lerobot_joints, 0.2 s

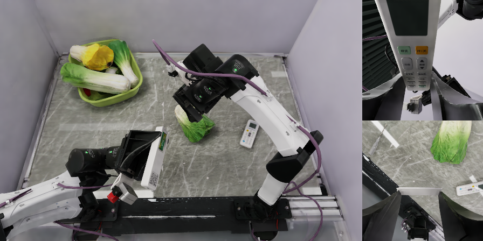R joints 45 98 119 -85 -2 -3, 234 -58 306, 28 35 -89, 76 -64 -1, 59. L joints -57 45 21 62 37 64, 86 45 400, -16 -85 50, -8 -49 -87, 35. Camera -186 11 961, 51 -3 -86, -2 -100 3
{"right_j1.pos": 45.0, "right_j2.pos": 98.3, "right_j3.pos": 119.3, "right_j4.pos": -85.3, "right_j5.pos": -2.3, "right_j6.pos": -2.9, "right_grip.pos": 69, "left_j1.pos": -56.9, "left_j2.pos": 44.6, "left_j3.pos": 21.1, "left_j4.pos": 61.9, "left_j5.pos": 37.4, "left_j6.pos": 63.9, "left_grip.pos": 41}

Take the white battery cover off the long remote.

{"right_j1.pos": 46.3, "right_j2.pos": 105.7, "right_j3.pos": 110.2, "right_j4.pos": -80.8, "right_j5.pos": -0.4, "right_j6.pos": -0.7, "right_grip.pos": 63, "left_j1.pos": -56.9, "left_j2.pos": 44.6, "left_j3.pos": 21.1, "left_j4.pos": 61.9, "left_j5.pos": 37.4, "left_j6.pos": 63.9, "left_grip.pos": 0}
